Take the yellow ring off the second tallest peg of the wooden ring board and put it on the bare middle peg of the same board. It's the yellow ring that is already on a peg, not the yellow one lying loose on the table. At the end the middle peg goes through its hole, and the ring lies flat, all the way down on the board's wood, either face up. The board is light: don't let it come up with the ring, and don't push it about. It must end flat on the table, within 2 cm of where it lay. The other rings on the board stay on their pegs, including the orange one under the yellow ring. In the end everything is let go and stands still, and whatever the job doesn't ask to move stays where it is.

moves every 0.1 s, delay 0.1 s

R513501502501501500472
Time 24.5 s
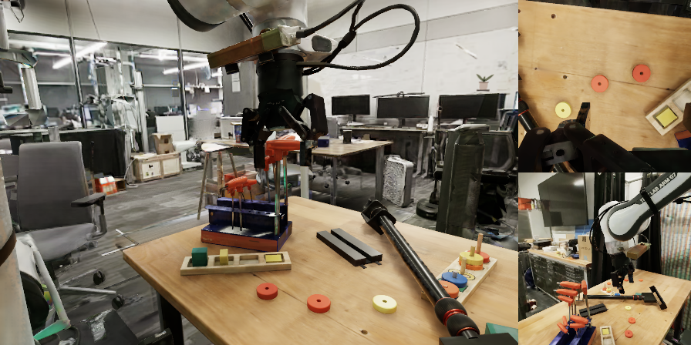C511 R507528367497597476425513565081e435420298

R526503504503502499472
R541504506504502499476
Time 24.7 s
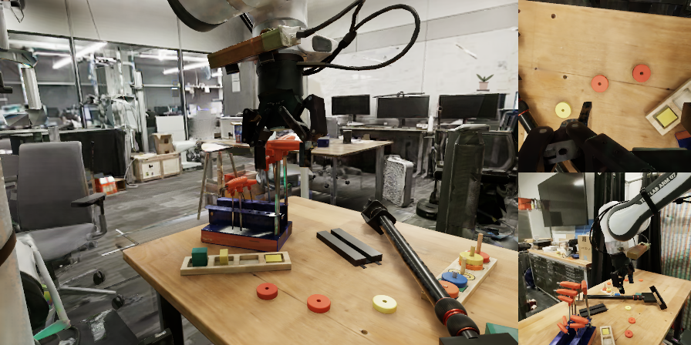C511 R507528367497597477425513565074e435420298

R551505507504502499485
R553505507503501500493
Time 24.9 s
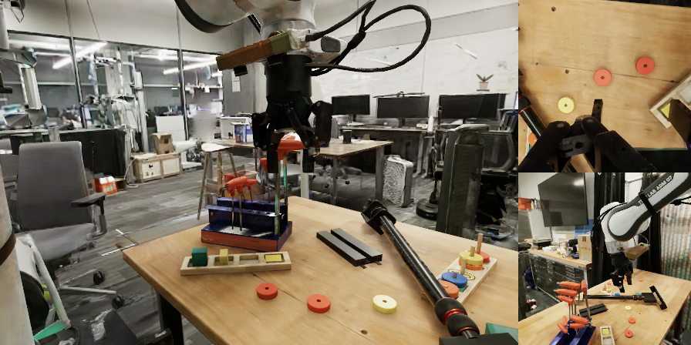C511 R512528368497598479427512567057e437420299

R555506508502501500500
R556506509502500499500
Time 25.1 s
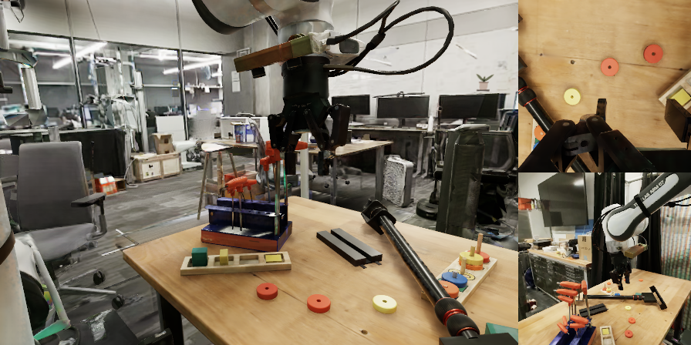C511 R518529368496598481428510569054e441420301

R554506510
R555507509502500499500
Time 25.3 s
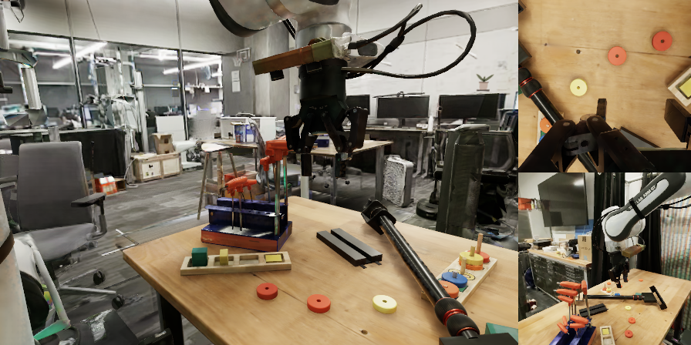C511 R525530369496598483429510569053e445420304

R556507509502500499500
R554507509502500499500
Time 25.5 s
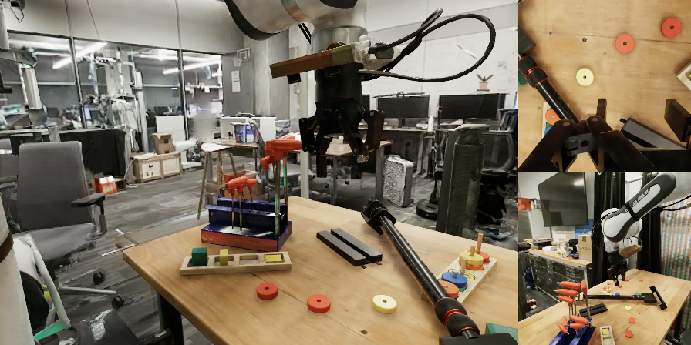C511 R532532370497599484429509570053e450421307

R555508509502500499500
R555509509503500499500
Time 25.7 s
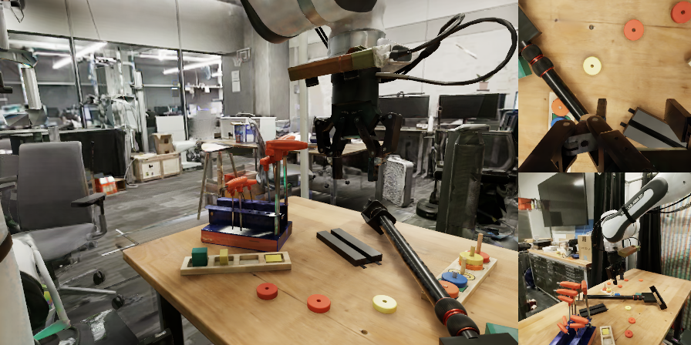C511 R539533371497599485430508571053e454422310

R553509509
R554510509503500499500
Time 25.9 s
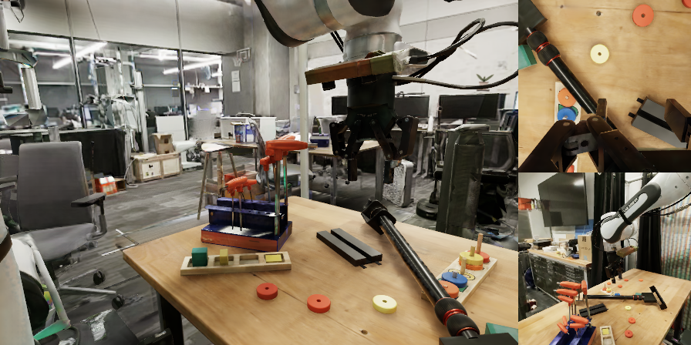C511 R547534372498599487431508572053e460424313

R554511510504501500500
R552511511504501500500
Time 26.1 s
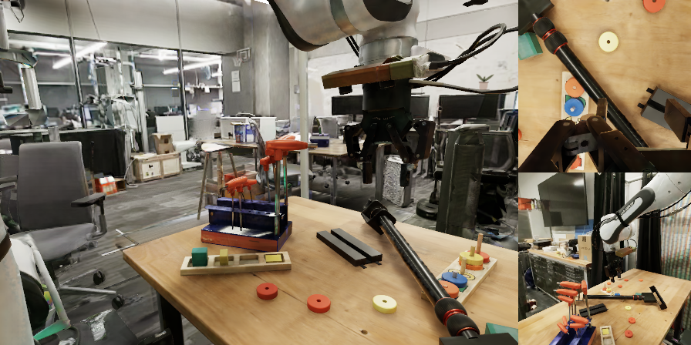C511 R552536372498599488431508572053e463425314

R552513512504501500500
R553515513504501500500
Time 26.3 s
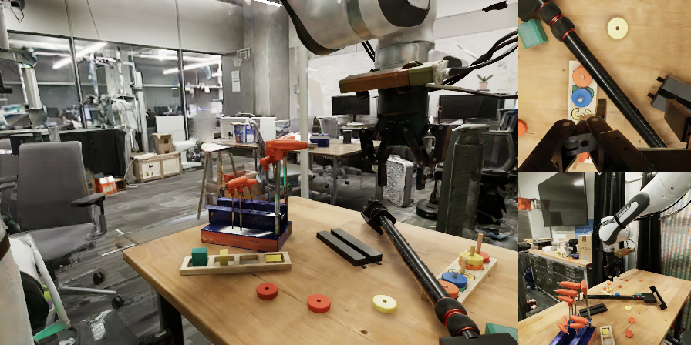C511 R560538373498599489432507573053e469428317

R550515513504500500500
R550517512505500500500
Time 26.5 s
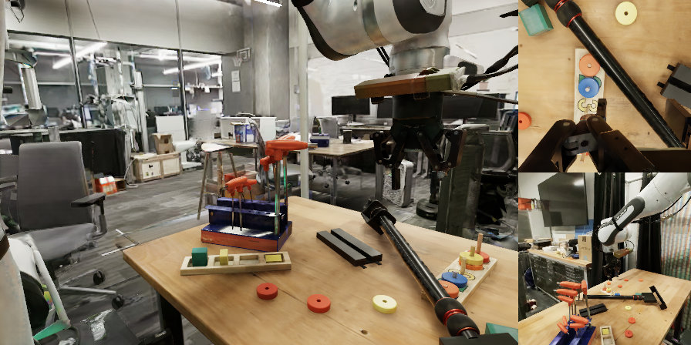C511 R565539374499599490432507573053e472430319

R551519512505501500500
R549519511505501500500
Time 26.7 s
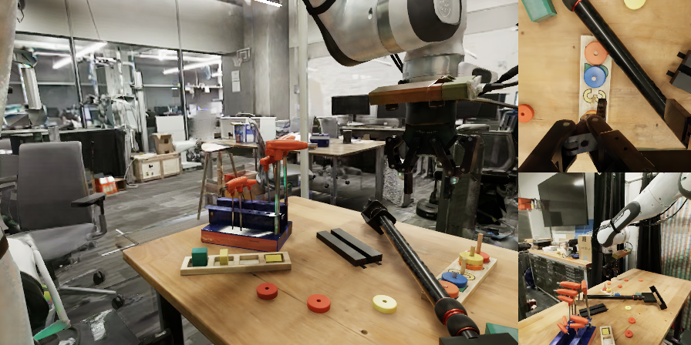C511 R573543375499600492433505574053e478433321

R547522511505501500500
R543523511505501500500
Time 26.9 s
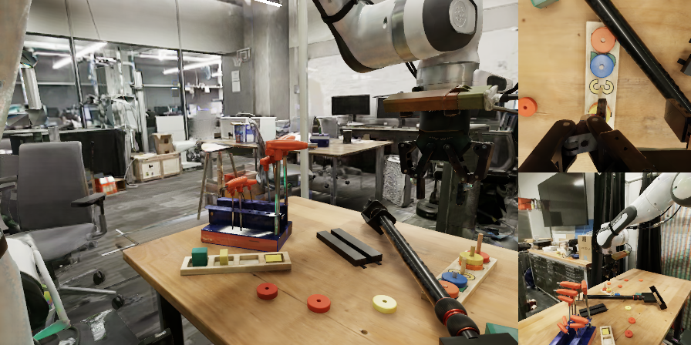C511 R578546376499600493434504575053e482437323

R539522510504500500500
R534519510504500500500
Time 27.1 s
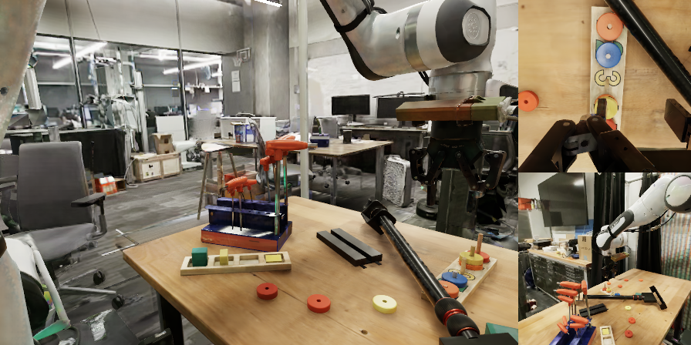C511 R582549376499600494434503575053e485439324

R526512509504500500500
R522510508504500499500
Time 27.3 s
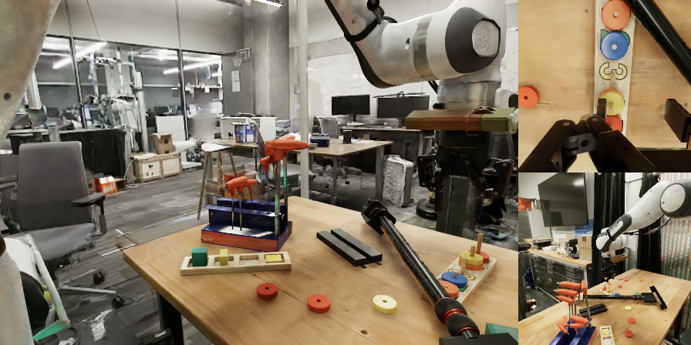C511 R586552377499600495435503576053e489442325

R518508506504500499500
R516508505503500499500
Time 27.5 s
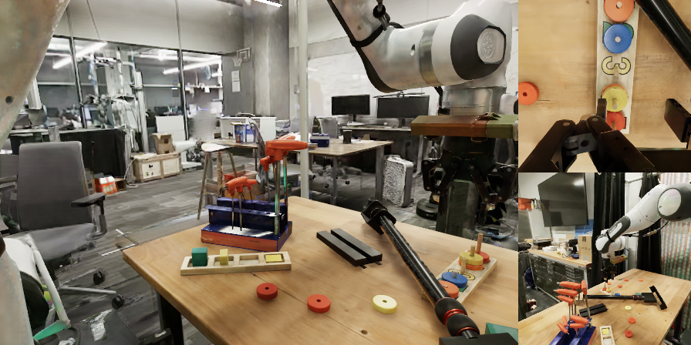C511 R588554378499600496435502576053e490444326

R514508505503499500500
R514508505503499500500
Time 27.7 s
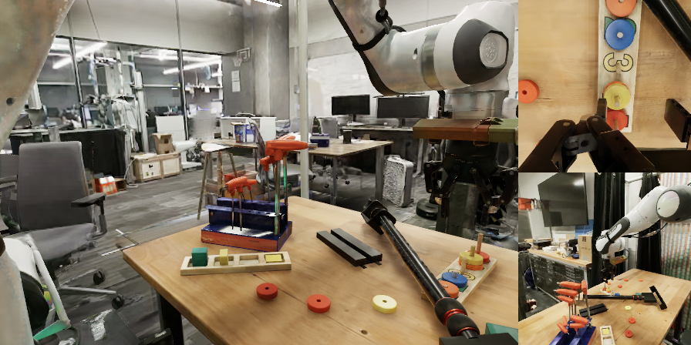C511 R589555378499600497436502576053e492445326

R514507505503500500500
R514507505503500500500
